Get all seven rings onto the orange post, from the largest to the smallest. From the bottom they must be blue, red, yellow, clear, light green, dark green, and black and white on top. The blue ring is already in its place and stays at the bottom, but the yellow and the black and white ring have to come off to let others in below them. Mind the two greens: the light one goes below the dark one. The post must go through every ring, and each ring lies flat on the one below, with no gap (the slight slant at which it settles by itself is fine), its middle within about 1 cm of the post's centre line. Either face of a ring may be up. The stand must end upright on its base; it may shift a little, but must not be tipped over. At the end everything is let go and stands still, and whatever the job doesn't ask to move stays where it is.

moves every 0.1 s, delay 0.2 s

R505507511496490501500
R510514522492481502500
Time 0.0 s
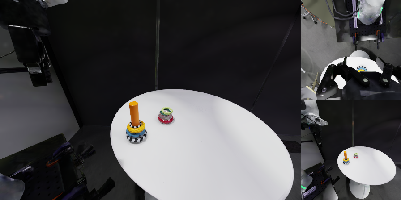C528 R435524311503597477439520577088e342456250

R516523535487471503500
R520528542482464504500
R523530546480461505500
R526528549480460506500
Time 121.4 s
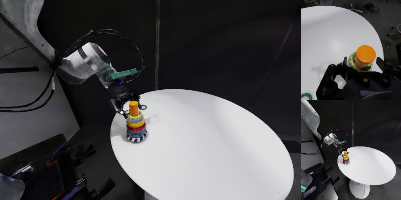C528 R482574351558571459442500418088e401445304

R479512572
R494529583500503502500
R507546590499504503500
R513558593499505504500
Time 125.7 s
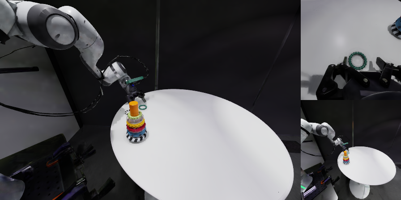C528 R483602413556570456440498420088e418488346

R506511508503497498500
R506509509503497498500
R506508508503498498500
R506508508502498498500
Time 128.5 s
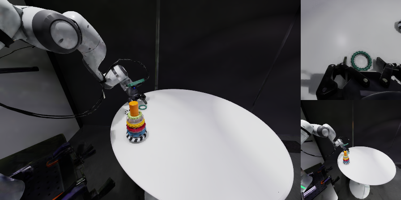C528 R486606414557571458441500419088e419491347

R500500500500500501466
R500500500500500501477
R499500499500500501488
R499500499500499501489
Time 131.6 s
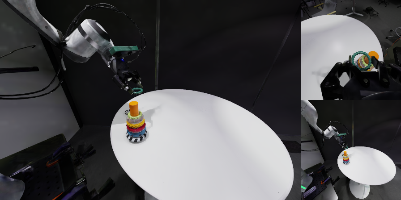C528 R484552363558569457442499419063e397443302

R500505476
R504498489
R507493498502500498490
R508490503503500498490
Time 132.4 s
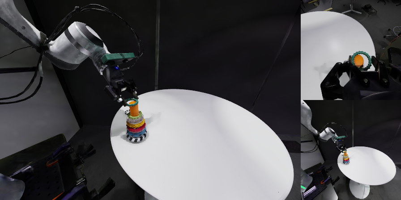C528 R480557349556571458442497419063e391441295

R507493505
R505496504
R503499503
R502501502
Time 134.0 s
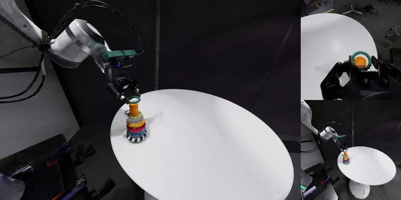C528 R482555350557571459442500419063e392441295

R499505499
R499511499
R499518499
R499523499
R499532500
R499539500
R498538499
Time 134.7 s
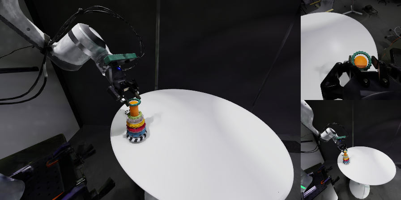C528 R483559350557570458442498419063e394442297

R498534498
R499523498
R499512499
R499505500
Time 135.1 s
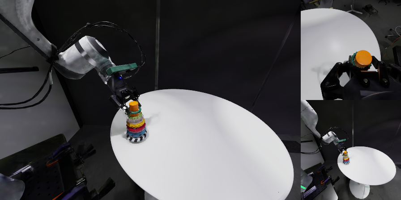C528 R482569350557570457442498418063e399443301

R500501501503501499490
hold
hold
R499501500502500499525
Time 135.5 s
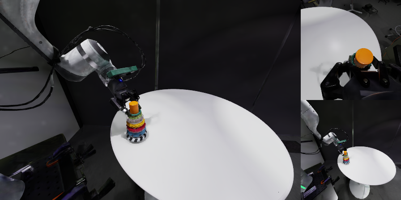C528 R482571350557570457442498419063e400444302

R499500499501500500525
R498500498501500500525
R498500497500500500516
R498500497500500500506
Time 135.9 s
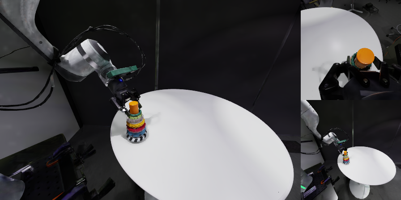C528 R483571350557571459442500419077e400444302

R498500498
R498499498
R499499499
R499498499
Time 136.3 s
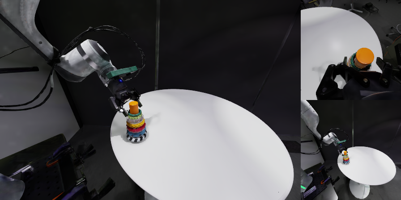C528 R482572350557571459441500419088e400444302

R500498500
hold
hold
hold
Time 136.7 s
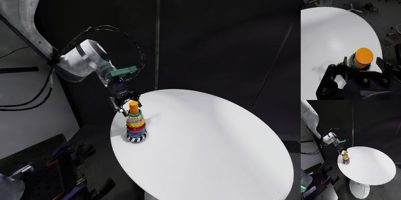C528 R482571350557571459441500419088e400444302

hold
R489495508
R478490516
R464491531
R454493542
R455509554
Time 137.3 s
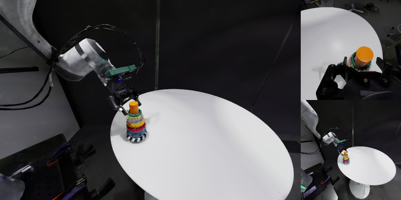C528 R480570352558571460443501418088e399444302

R462525564498503501500
R469541570497504502500
R474554574497505502500
R476560575496505503500
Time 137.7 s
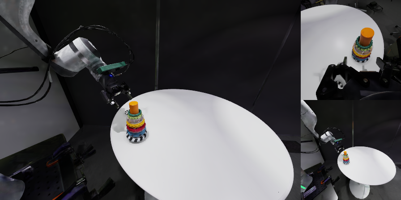C528 R468570367561571464445504416088e398445307

R476562576496505502500
R478556570496505502500
R480550563496505501500
R485540549496505501500
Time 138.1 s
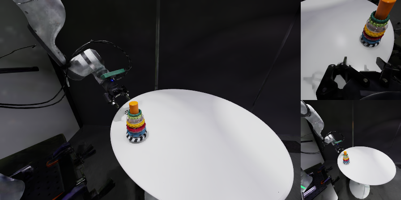C528 R461584388560572464445503416088e405456324

R488532538496505501500
R491522523496505501500
R493515512497505501500
R494510505497504501500
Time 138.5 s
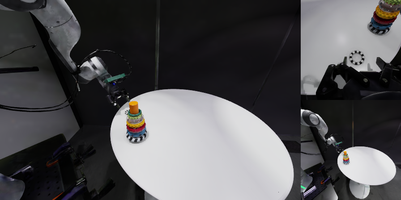C528 R457594402559571463445503417088e408467336

R494507501497504501500
R493506500496504501500
R493507499496504501500
R492508500497503501500
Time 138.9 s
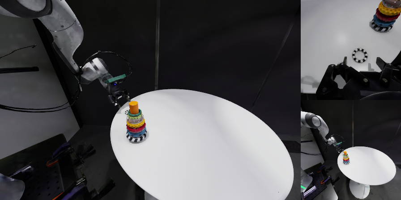C528 R457595404559571463444503417088e409470338

R494507501498502501500
R496504500
hold
hold
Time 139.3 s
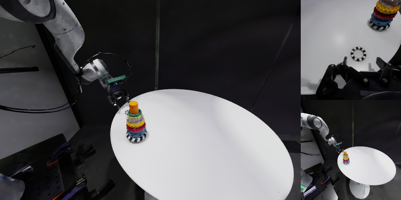C528 R455597404558571459442501419088e409472340

R501498499
R501498499
R501498499
R501498499
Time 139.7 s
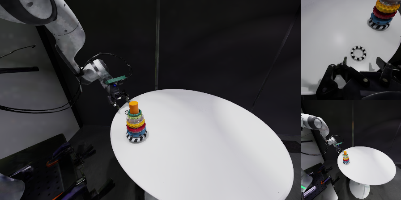C528 R455597404557571459441500419088e409472341

R501498499
R501498499
R501498499
R501498499
R501498499
R501498499
R500499499
R500499498
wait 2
R499500498
R507507493
R515514488
R521520485
R525524486
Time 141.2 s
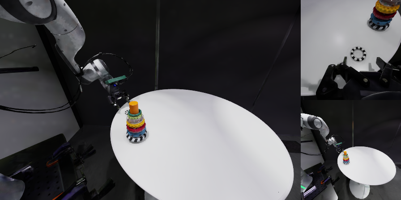C528 R456597403557570458441500419088e409472340

R522525492
R517524497501497500500
R510519503501497499500
R506515506501497499500
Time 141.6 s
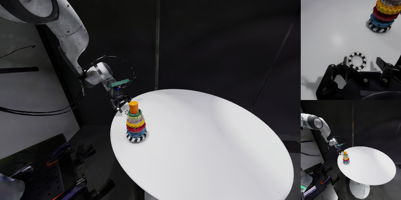C528 R461601397556571456439499421088e412473339

R505511508502497499500
R505509509502497499500
R505509509502497499500
R505508509502497498500
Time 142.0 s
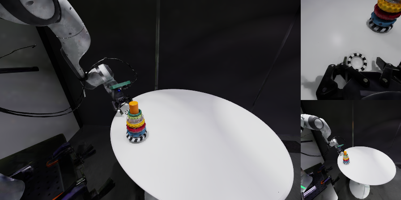C528 R462604396555571456439498420088e413474340

R505508507
R503506505
R502504504
R501501504
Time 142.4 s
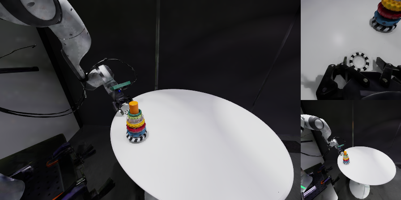C528 R463605398557571458442499419088e413474340

R501500503
R500499503
hold
hold
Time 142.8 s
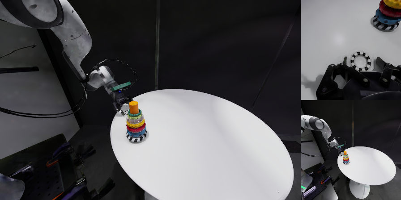C528 R464606398557571459442500419088e413475341

hold
hold
R500499498
hold
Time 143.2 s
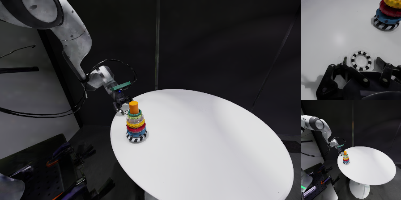C528 R464606399558571459442501419088e413475341

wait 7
R500499499499500501461
R500499499499500501461
R500499499499500501464
R499500499499500501474
R499500500500500501485
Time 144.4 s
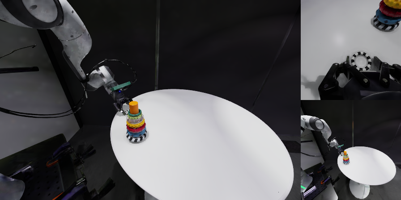C528 R464606399558571459442501419070e413475341

R499500500500500501490
R499500500500500501490
R499500500500500501490
hold
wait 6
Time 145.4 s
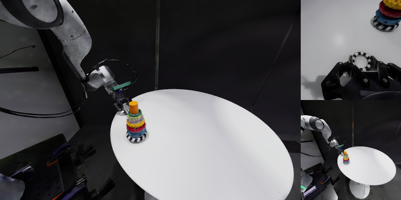C528 R464606399558571459442500419059e413475341

hold
R500484499
R500467499
R504442488
R508423476
R512414459
R514412446
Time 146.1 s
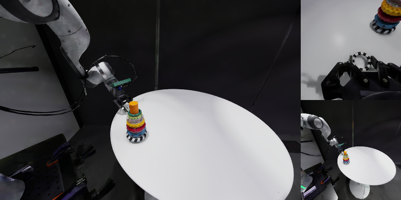C528 R465598399556571459441500419059e412471337

R514414437
R513417434
R512422432
R512426431
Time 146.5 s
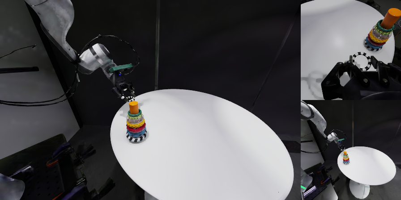C528 R471573388556571458441500419059e407456322

R514448428
R517470425
R515495433
R514512441
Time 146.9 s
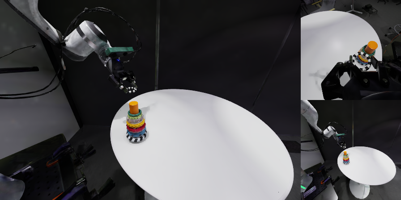C528 R477552370556570457440499420059e397444305

R510516457501497499490
R509514469501497498490
R506507483501496498490
R505502492502497497490
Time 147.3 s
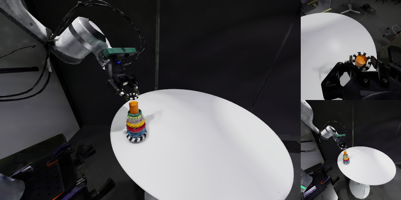C528 R481554353554572456439498421059e393441297

R504498497502497497490
R504496499502497497490
R504496499502497497490
R504497499502497497490
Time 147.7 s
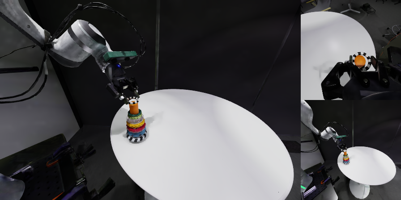C528 R481556350554572456440497420059e392441296

R503497498501498497490
R502498498
hold
hold
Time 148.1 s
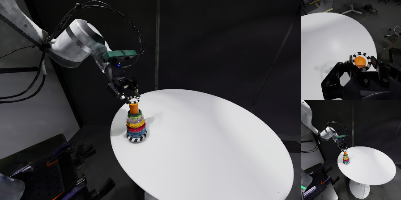C528 R482555350556571458442498419059e392441295

hold
hold
hold
hold
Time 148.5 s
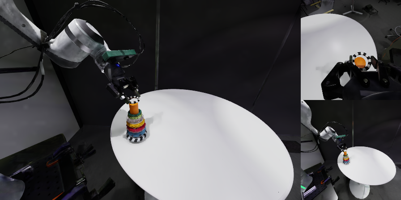C528 R482555350557571459442500419059e391441294

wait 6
R501506500
R501511500
R501517500
R500521501
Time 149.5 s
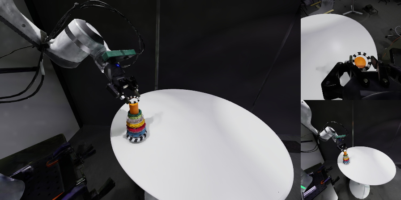C528 R482555350558571459442500419059e391441294

R500527501
R500531501
R500530500
R501527500
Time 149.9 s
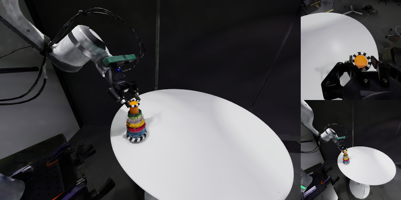C528 R482560350558570458442500419059e394442297

R501518501
R501510501
R501504502
R501501502
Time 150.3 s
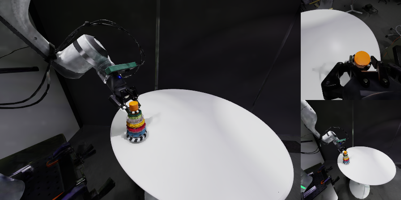C528 R482567349557570458442499419059e397443300

R501501502
R501501502
R501501501
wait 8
R501500501500500500529
R501500501500500500529
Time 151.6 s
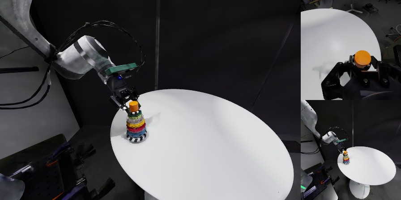C528 R482568350557571458441500419059e398443300

R501500501500500500528
R500500501500500500519
R500500501500500500509
hold
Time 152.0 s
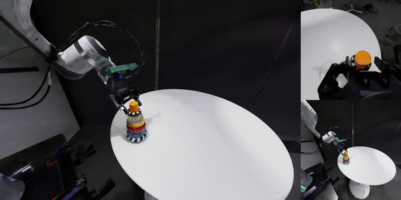C528 R482568350557571458441500419083e398443300

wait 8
R486493509
R473485519
R458477528
R447469532
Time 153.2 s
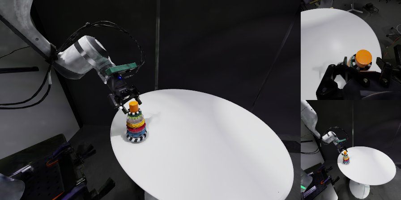C528 R482568351558571459442500418088e398443301

R451468526
R458471519
R474480506
R485488497499503501500
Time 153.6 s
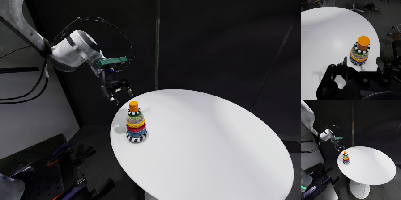C528 R469562363559571461444501417088e394443301

R492493492499503501500
R493495491499503501500
R493495491498503501500
R493495491499503501500
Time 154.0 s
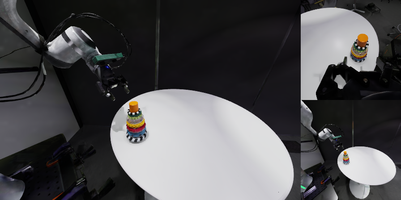C528 R466559365559571461444502417088e392442300

R494495493
R495495495
R496496496
R498499497
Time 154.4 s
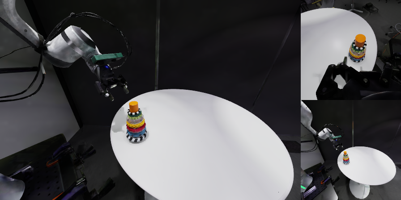C528 R465559364558571459442501419088e391442300

R499501497
R500501498
hold
hold
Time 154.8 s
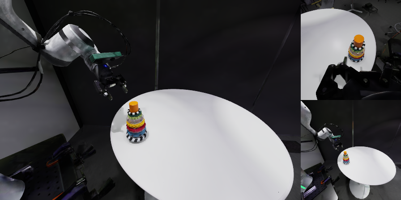C528 R464558363558571459441501419088e390442299

hold
hold
hold
hold
